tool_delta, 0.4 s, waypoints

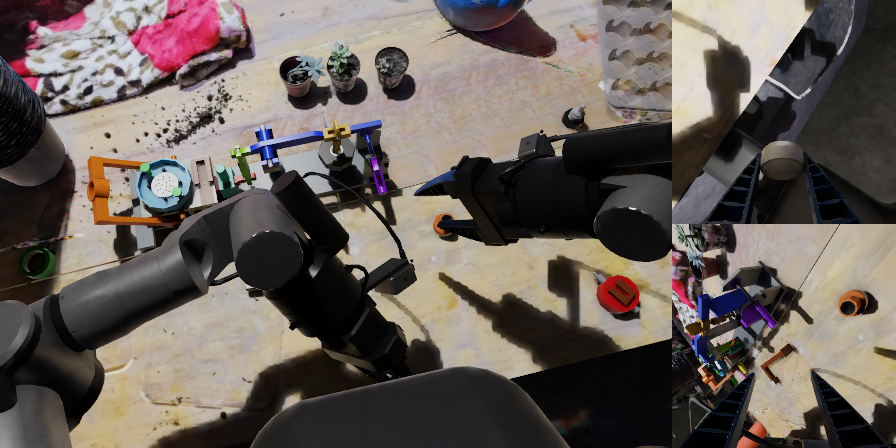R 129 697 247, -59 77 24, 59 61 -52, 55. L 80 732 24, 57 65 -50, 63 -74 -24, 40. Camera 841, 0 95 31, 100 0 0

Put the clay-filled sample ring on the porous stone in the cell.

R500500500500500500499 L531522458462526521460
